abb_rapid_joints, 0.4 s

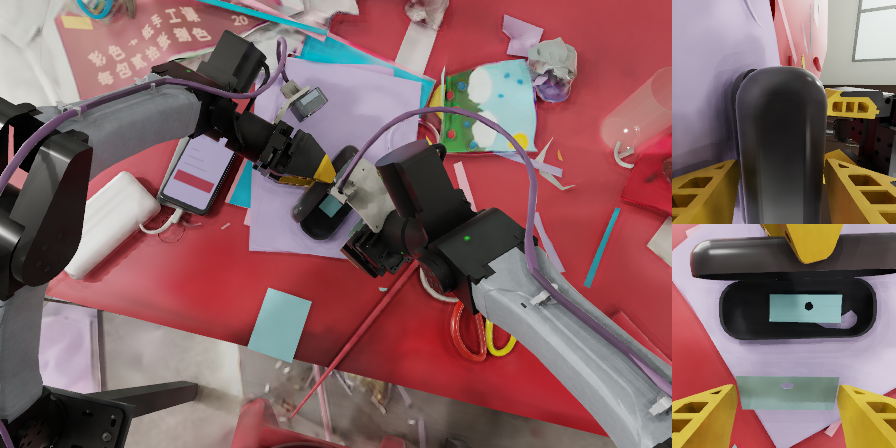R joints 43 114 80 -28 -9 -18, 329 -9 61, 23 42 -88, 89 -46 1, 59. L joints -17 135 90 -33 71 -8, 385 69 51, -21 -93 -32, -15 -29 94, 50. Camera 147 9 736, 25 4 -97, 21 -98 2
T_ROB_R: MoveAbsJ [42.9,114.4,79.8,-28.1,-9.0,-17.5], vmax, fine, tool0;
T_ROB_R: g_MoveTo 58.8;
T_ROB_L: MoveAbsJ [-16.9,135.2,90.1,-32.5,71.0,-8.1], vmax, fine, tool0;
T_ROB_L: g_MoveTo 49.6;

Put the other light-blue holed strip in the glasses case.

T_ROB_R: MoveAbsJ [41.9,116.1,82.5,-23.2,-12.0,-18.1], vmax, fine, tool0;
T_ROB_R: g_MoveTo 54.0;
T_ROB_L: g_MoveTo 45.6;
